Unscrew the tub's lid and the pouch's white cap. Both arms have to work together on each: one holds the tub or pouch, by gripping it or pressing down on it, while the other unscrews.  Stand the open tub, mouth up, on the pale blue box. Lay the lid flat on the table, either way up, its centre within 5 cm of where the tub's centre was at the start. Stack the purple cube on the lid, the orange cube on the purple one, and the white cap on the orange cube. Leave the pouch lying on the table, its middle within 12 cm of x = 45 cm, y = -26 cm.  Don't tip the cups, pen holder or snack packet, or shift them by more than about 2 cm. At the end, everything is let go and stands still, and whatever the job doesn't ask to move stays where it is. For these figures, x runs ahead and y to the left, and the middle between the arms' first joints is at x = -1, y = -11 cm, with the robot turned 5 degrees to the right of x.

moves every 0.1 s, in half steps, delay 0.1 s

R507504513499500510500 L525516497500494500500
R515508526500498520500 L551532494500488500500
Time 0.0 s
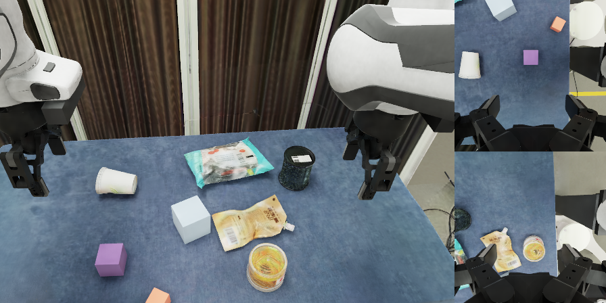C543 R557608352498600498502498400085e562520235 L431606348500600500505500400085e437520230

R520512537499498530500 L575548493500484500500
R516512534497498528500 L569546492500486498500
R515516540495496530500 L576552489500486498500
R513518546494496532500 L578554489500482498500
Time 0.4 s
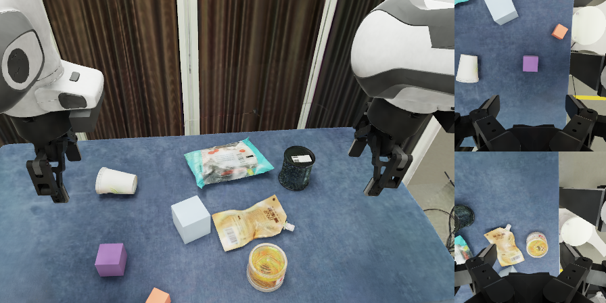C543 R561608354488599499502500400085e564519237 L438610348499600500510500401085e438520230

R514520552496494536500 L588560490500480496500
R511518544495496530500 L570550490498484498500
R511518546495496530500 L572554490498484498500
R509516547496496532500 L575558493498482496500
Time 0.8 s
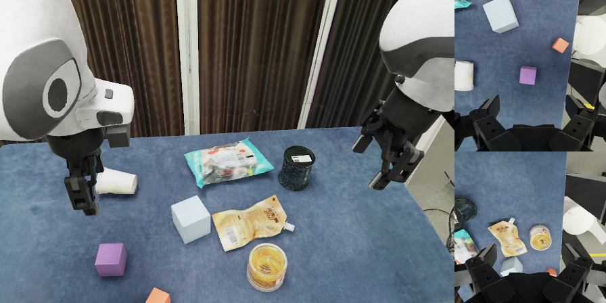C543 R564610359474597498503499400085e566517245 L448615346498600501518502402085e439520230

R510516552496494536500 L587564494498480496500
R510514539497494528500 L571556494496484496500
R514514540495494530500 L575560493494484497500
R511514542494494532500 L579560493495482495500
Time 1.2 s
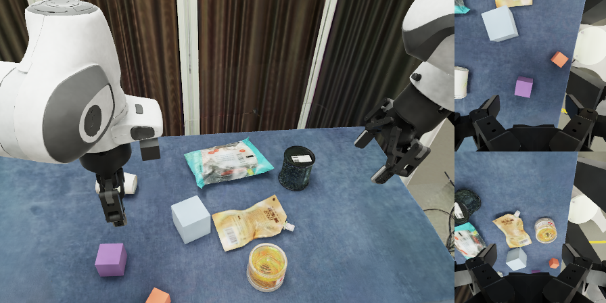C543 R567612365460592498504499400085e569514255 L458622345498600502526502403085e439519233

R513514548494494536500 L589566492496480496500
R511514542495496528500 L571556492496484498500
R515516544495496528500 L574560488496484498500
R515516546497494530500 L578562489496482496500
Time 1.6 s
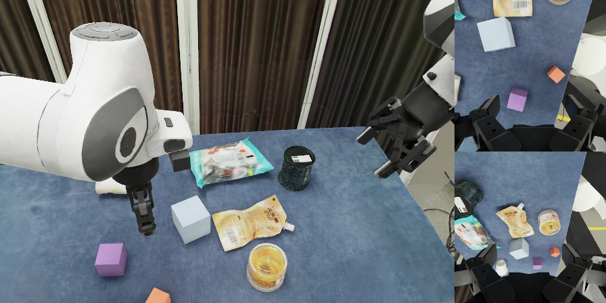C543 R569613369449586496505498400085e570513264 L467627345498600502532502405085e441518237

R515516548496494536500 L588566488496480496500
R515514542497494528500 L570556488495484495500
R519518544497494528500 L574560488494484497500
R519518548497494530500 L580560489495482495500
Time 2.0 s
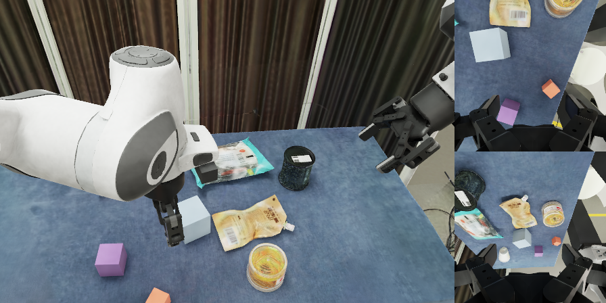C543 R571614373437578495506498400085e570513276 L476633344498600502539503408085e442516243

R520516551498494534500 L592564491495478495500
R519516542497496526500 L580552491495484495500
R525520543497496526500 L584554492495484495500
R525520545499496530500 L588556492495482493500
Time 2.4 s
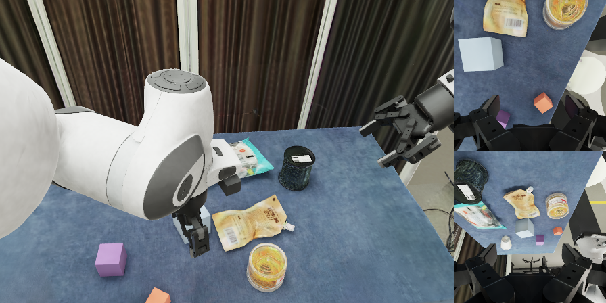C543 R573615378427568493508498400085e570516289 L485640342497600503546504411085e445515249

R526516549500496534500 L596562491495478493500
R527516541499496526500 L577552493493484495500
R523516531500496516500 L577556493492484497500
R514512520501498510500 L577558497494482497500
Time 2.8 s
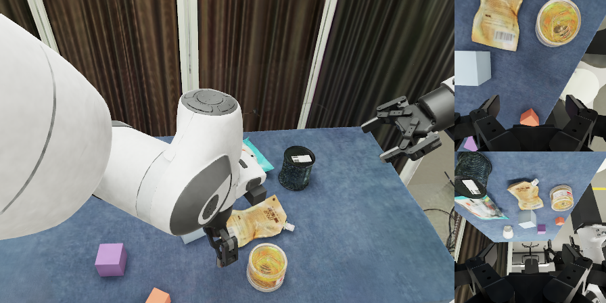C543 R576616383419558491509498400085e571519301 L496645341499600502553502415085e447514258

R503504512501498506500 L581560499496482500500
R499498508501500506500 L569554498494486497500
R499496506503500506500 L565552497492488497500
R501500506 L556546500494488497500
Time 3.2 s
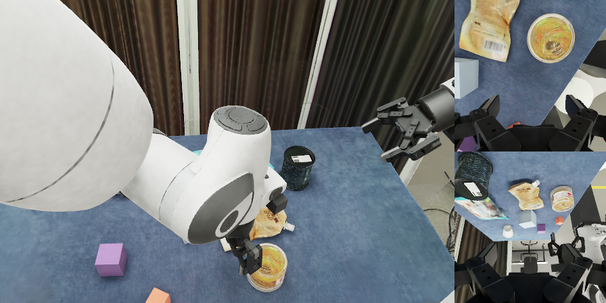C543 R576617384418557490510497401085e571521305 L506651340499600502560503420085e450514268

R504504504 L550542502494488497500
R506506503 L549538498494490497500
R504506500 L543534497494492497500
R502504500 L536530498496494498500
